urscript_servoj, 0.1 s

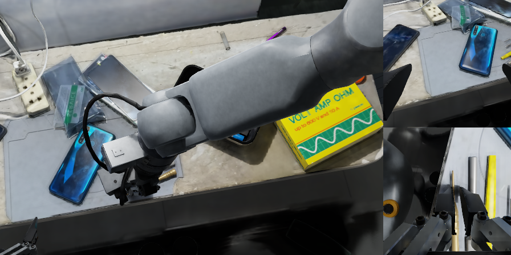R joints -149 -86 81 91 71 -28 -18, 338 143 15, -9 32 -94, 97 26 -1, 10. L joints 120 -69 -71 -137 -27 29 28, 298 340 148, 79 -20 -58, -25 -97 -1, 98. Camera 117 55 956, 33 -6 -94, -17 -99 0
servoj([-2.5961, -1.5047, 1.4091, 1.5871, 1.2316, -0.4910, -0.3169]) # right
rq_move(229) # right
servoj([2.0946, -1.2013, -1.2321, -2.3907, -0.4657, 0.5018, 0.4910]) # left
rq_move(0) # left

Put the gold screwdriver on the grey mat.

servoj([-2.5926, -1.5050, 1.4131, 1.5874, 1.2338, -0.4934, -0.3186]) # right
rq_move(227) # right
